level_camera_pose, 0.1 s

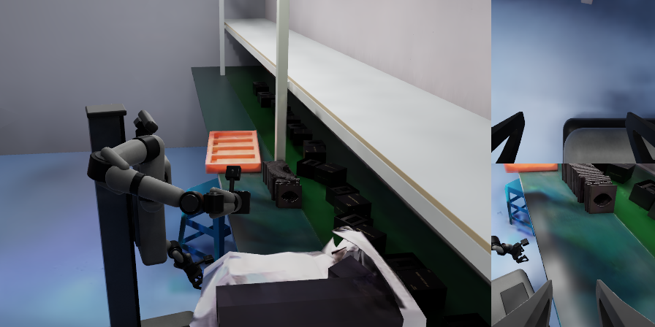R -17 667 1479, 23 38 90, 97 -7 -22, 37. L -192 1333 2045, 51 84 17, 33 0 -95, 89. Base. Camera 840, 0 34 94, 100 0 0
R496667620523538590597493478037 L452833761551584517533500405089 B500500500

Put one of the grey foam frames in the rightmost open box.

L452833761551584518533500405089 B510502509
